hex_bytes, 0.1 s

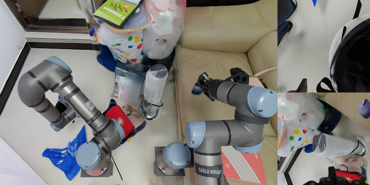R 271 622 395, -22 73 64, 52 65 -55, 0. L -457 1290 594, 2 97 25, -100 1 5, 79. Camera 1492, 2 87 49, 100 -2 0

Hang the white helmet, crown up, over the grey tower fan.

800800800800800800FF980780483C8008008006E3
